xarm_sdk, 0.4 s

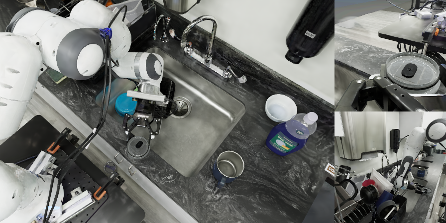R 345 -102 24, -84 -49 -23, -50 86 0, 76. Camera 176 -387 899, 34 29 -89, 64 -77 0
arm.set_servo_cartesian([345.3, -101.5, 24.1, 179.6, -76.5, -149.3])
arm.set_gripper_position(735)

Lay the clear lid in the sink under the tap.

arm.set_servo_cartesian([349.7, -100.9, 52.2, 179.2, -76.6, -149.0])
arm.set_gripper_position(349)
